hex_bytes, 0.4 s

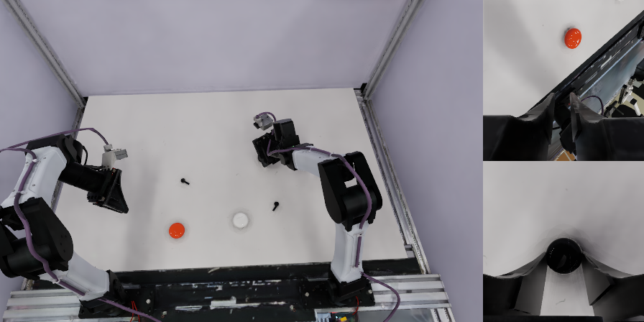R 87 898 552, -40 71 58, 82 0 57, 49. L -333 778 303, 61 79 -4, 76 -60 -26, 21. Camera 918, 0 86 50, 100 0 0

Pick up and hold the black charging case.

7FE8067FF800800800DC5800800800800800800C13
